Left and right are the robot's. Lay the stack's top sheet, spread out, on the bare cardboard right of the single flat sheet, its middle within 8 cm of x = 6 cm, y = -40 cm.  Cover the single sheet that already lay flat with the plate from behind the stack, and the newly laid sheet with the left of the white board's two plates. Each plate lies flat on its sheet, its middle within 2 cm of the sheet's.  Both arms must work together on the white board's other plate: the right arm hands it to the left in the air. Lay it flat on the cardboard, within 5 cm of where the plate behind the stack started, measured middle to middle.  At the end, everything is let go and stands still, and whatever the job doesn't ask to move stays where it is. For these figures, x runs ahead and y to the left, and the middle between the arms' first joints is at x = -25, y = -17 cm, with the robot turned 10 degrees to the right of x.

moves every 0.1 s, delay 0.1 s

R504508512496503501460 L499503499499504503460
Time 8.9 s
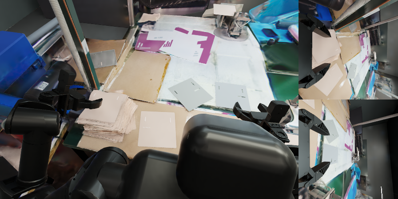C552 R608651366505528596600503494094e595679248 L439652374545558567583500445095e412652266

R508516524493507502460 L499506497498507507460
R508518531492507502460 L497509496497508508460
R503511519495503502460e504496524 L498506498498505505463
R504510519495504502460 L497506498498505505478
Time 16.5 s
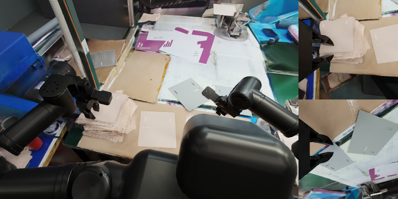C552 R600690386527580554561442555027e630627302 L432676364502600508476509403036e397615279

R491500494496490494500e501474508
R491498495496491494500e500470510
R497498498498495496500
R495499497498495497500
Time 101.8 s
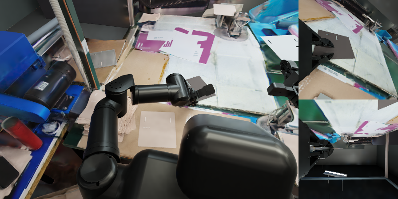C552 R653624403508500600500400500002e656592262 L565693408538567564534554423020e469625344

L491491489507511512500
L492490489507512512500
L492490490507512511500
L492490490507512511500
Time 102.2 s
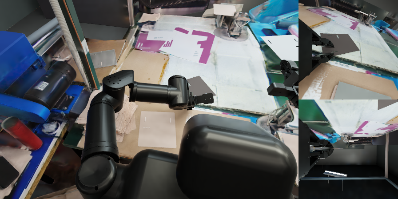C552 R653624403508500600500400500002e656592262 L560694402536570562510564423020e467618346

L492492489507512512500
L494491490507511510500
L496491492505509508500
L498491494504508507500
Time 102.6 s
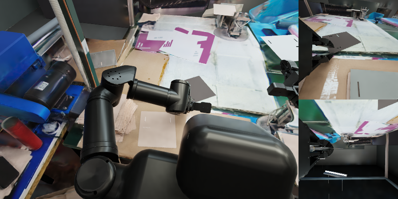C552 R653624403508500600500400500002e656592262 L555695396533572562487568428020e466612346

L502490499504505503500
L503490499504504502500
L502491498503504502500
L503491498503504502500
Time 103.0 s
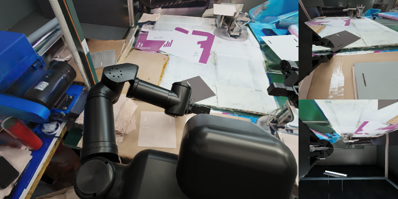C552 R653624403508500600500400500002e656592262 L553695394531572562476569431020e466608347

L502491499503504502500
L503491498503504502500
L503490499503504502500
L504491499503504501500
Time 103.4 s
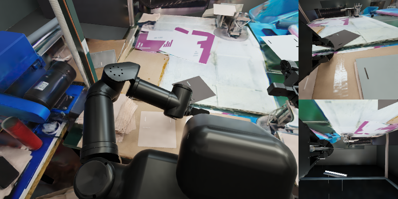C552 R653624403508500600500400500002e656592262 L551695392530573561470568434020e467606347

L504491501503503500500
L505491502
L506490503
L507490503
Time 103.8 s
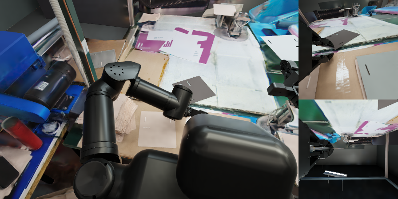C552 R653624403508500600500400500002e656592262 L550695391530573562467568435020e467605347

L507491503
L506491503
L505493502
L504495501
L502497501
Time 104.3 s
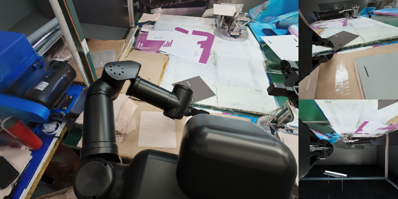C552 R653624403508500600500400500002e656592262 L552693392531572562467569436020e467605347

hold
hold
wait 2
L501509502
L501517504
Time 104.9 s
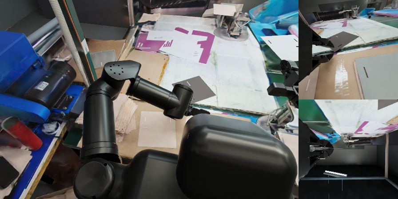C552 R653624403508500600500400500002e656592262 L552693392532571563467570437020e467605347

L499520504
L500516504
L501511503
L500510502
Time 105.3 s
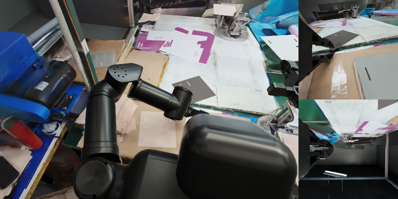C552 R653624403508500600500400500002e656592262 L553698394532571563467570437020e469607347

L499508502
L499507502
L500506502
L501505503
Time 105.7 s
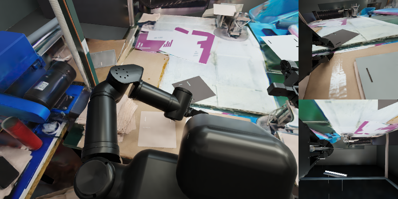C552 R653624403508500600500400500002e656592262 L554700395532571563467570437020e470609347

L501504505
L501503506
L501503506e501506500
L501503505e500507500
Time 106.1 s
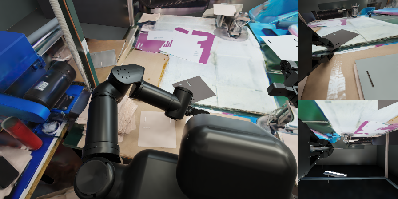C552 R653624403508500600500400500002e656592262 L555700397532571563467570437020e471609347

L500503504
L500503505
L501503504
L501503503
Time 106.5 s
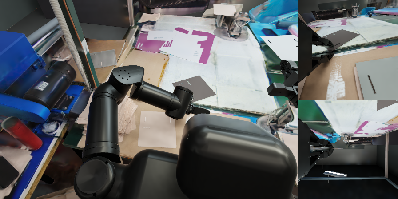C552 R653624403508500600500400500002e656592262 L556700399532571563467570437020e471610347

L500503502499499500479
L499503501499499500479
L499503499499499500487
L499504498499500501492
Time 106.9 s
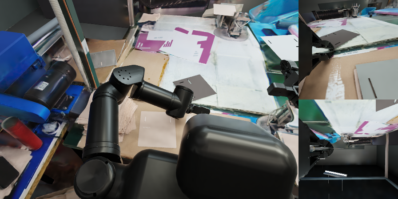C552 R653624403508500600500400500002e656592262 L556700400532571563468570437009e472610347

L498504499499500501492
L498503499500500500492
L498502499
L499502499
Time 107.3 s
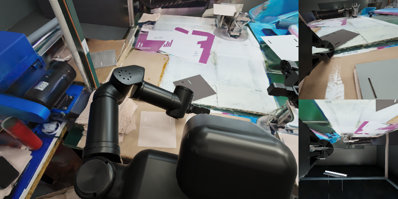C552 R653624403508500600500400500002e656592262 L556700400532571563468570436009e472610347

hold
hold
hold
L500494500507500497492
L500487501514500493492
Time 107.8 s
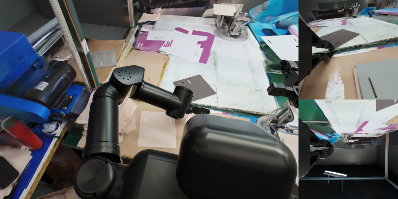C552 R653624403508500600500400500002e656592262 L556700400532570564468572438008e471611347

L502479500516500491492
L503473501516500491493
L504481500509500495494
L502493500
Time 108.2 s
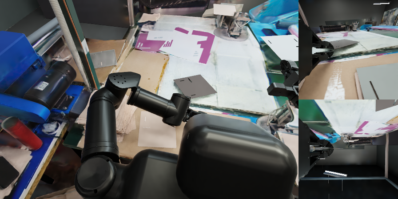C552 R653624403508500600500400500002e656592262 L556693401538551577476586454005e467616346

L503495501
L502496501
L502496501
L502496501
L502496501
L501497501
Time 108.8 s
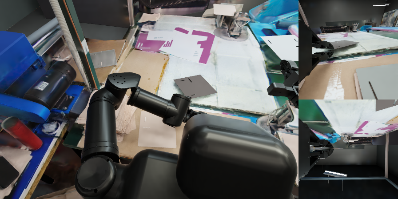C552 R653624403508500600500400500002e656592262 L556692401538550578477586455004e467617346

L501498501
hold
hold
L501484503506500497496
L503469506511500494496
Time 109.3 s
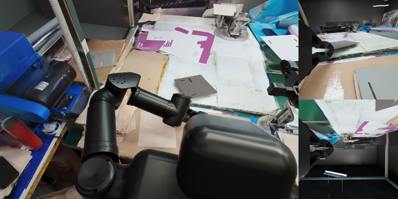C552 R653624403508500600500400500002e656592262 L556690401539548579478588457004e467617346

L504467506510500494497
L504468506509500495497
L501464503507501497498
L499461500505501498498
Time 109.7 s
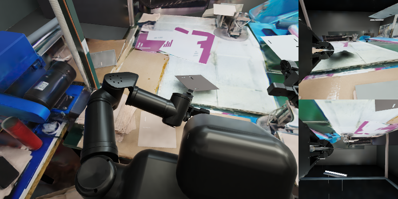C552 R653624403508500600500400500002e656592262 L558677403542534584485594470002e464616346

L489471491503502498498
L479485481501504499498
L474495478499504501498
L475496477499504501499
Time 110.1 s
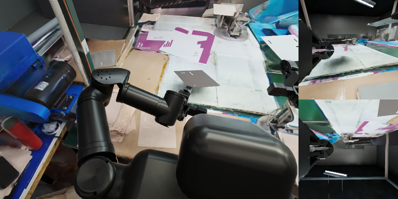C552 R653624403508500600500400500002e656592262 L552667399546530584485595474002e456611345

L475498476499505501499
L474500475499505501499
L483500483499503501499
L483500483499503501499
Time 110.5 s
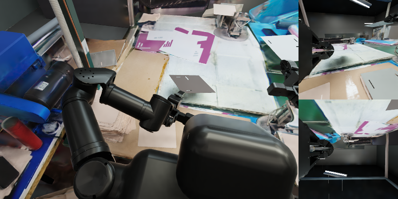C552 R653624403508500600500400500002e656592262 L542667389550532580482595473002e443607341

L478500479500504500499
L472502475499504501499
L482502483499503501499
L483500484499503501499
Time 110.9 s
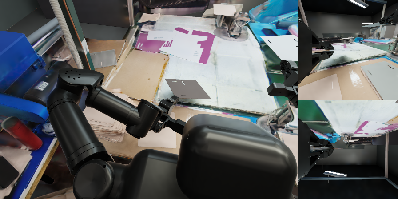C552 R653624403508500600500400500002e656592262 L533667381554533578480594474002e434603336

L477500479499504501499
L472501475498504501499
L481502483498503501499
L481501484499503501499
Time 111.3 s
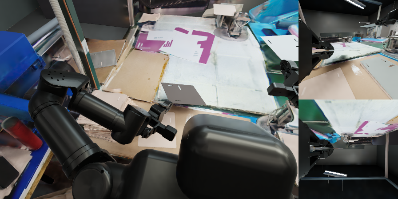C552 R653624403508500600500400500002e656592262 L525667373558535574478594473002e424598329

L477500479499504500499
L471502475498504501499
L480502485
L480501485499501501499e491479483
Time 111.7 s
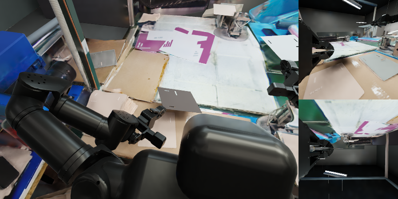C552 R653624403508500600500400500002e656592262 L516667365561536570476593474002e415591319

L477500479499504501499e494468479
L472501476499504501499
L479500487
L479501485499502502499
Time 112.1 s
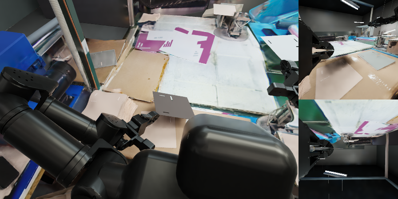C552 R653624403508500600500400500002e656592262 L508667357564537567474593474002e414580312

L477500479499504501499
L472502478498504502499
L479503485499502502499
L481503490500501502499
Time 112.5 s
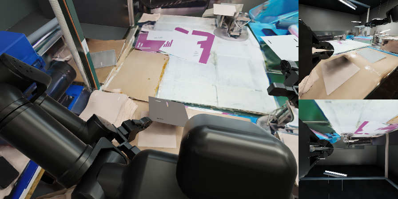C552 R653624403508500600500400500002e656592262 L499667349568538563472592474002e418568309

L484501488499502501499
L484502489
L487501492499501501499
L490502493
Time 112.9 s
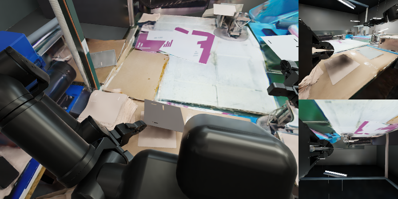C552 R653624403508500600500400500002e656592262 L494667344569539561470592474002e422562308

L491501495
L493501496500501501499
L494502496
L494502497
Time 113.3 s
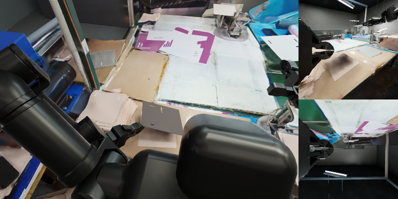C552 R653624403508500600500400500002e656592262 L491667342570540560469592475002e424560308

L494502496
L495501496499501500499
L496502496
L496502499
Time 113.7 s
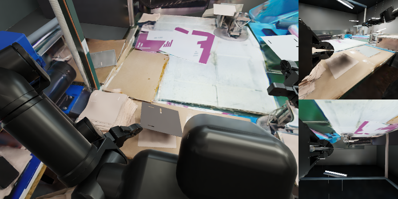C552 R653624403508500600500400500002e656592262 L490667341570540559469592475002e425559308

L498501500
L498501500
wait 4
L499514499
L498528498499500501499
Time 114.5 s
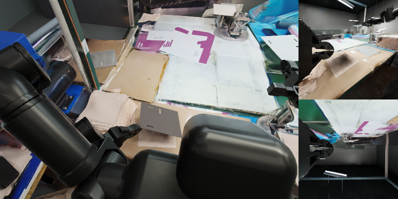C552 R653624403508500600500400500002e656592262 L489668340570540559469592475002e424560309

L494534495496500505499
L492533493494500508499
L492534493492500510498
L493532494491500509498
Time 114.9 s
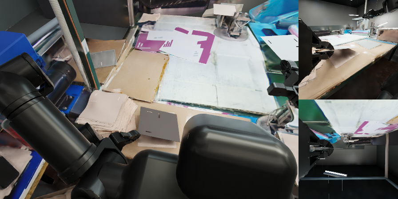C552 R653624403508500600500400500002e656592262 L486681338567549556461587469003e421569314

L495520497494500506497
L497516498496499505496
L497518497495499506496e495508501
L497516497495500505496
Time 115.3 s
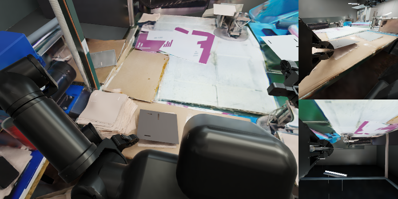C552 R653624403508500600500400500002e656592262 L485690337561560551454580462004e421572316

L498511499497500503496
L498510499498500503496
L498509499498500503496
L498508499498499503496
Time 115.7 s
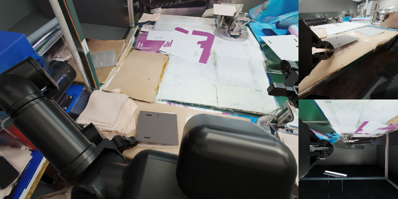C552 R653624403508500600500400500002e656592262 L484694336559565549450576459005e420574316

L498507499498499503495
L499507499498500502495
L499507498498500502495
L499507498
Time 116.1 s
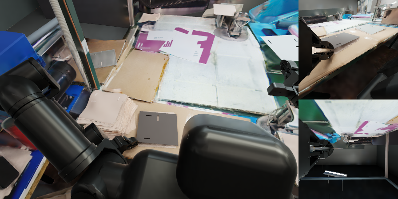C552 R653624403508500600500400500002e656592262 L484697336557568547447574458005e420576317

L499505499498499501495
L498503499498499501519
L498502500499500501519
L499500501500500501515
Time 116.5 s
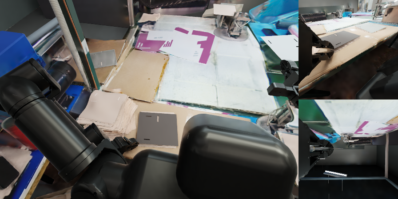C552 R653624403508500600500400500002e656592262 L484698336556569546447572456012e419577318

L500500501501500500506
hold
hold
hold
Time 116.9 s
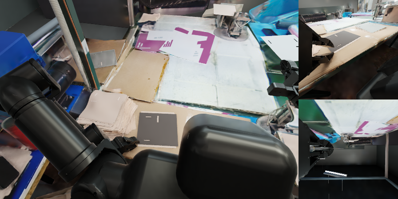C552 R653624403508500600500400500002e656592262 L483698336555569547447572456022e420576317

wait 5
R486504496500497500499 L494494495
R472508492500494500499 L488489490
R466510490500493501499 L484488488
R466509489500493501499 L489479493
R466509489500493500499 L494469497
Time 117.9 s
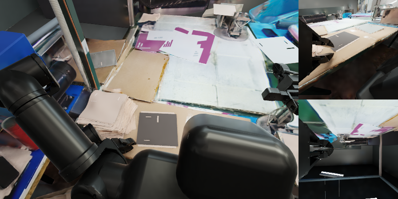C552 R643627399501500600500400500002e657593261 L479694332556569546447573456022e423570316

R467510490500493500499 L496463501
R480506494500496500499 L497477502
R479508493499496500499e502508497 L499479510502502497512
R471509490500494500499e502509496 L501473516503505493512
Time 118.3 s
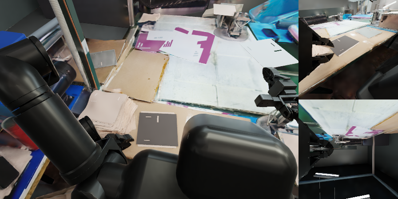C552 R632629396493500600500400500002e657594260 L479683332557568546447573456024e431556311

R466511489500493501499 L497470523505505494509
R466510490500493500499 L499475526505505493500
R465510489499492500499 L501479529505506492500e491501491
R465511489499492500499 L502482530505507492500e487506495
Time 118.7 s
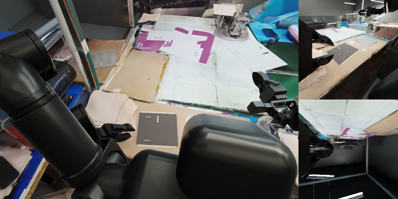C552 R619633392483500599500400500002e657596260 L480672340568559544453581464034e434551307

R466511489500493500499 L503482531506506491500
R465511489500493500499 L503483531506506490500
R465512489499493500499 L503485529505507491500
R465511489499493500499e499507506 L503488531504507492500
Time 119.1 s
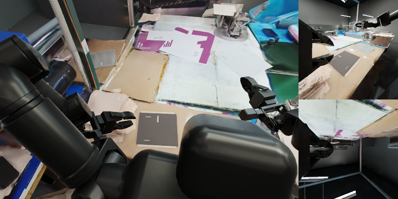C552 R605637388473500596500400500002e657597262 L482665351579546540462589474034e429555307

R465511488500492500499e499508507 L504489532505507491500
R467510489500493501499 L503490532505506491500
R465510489499493501499 L503493532504506491500
R464510489499492500499 L504494533505507491500
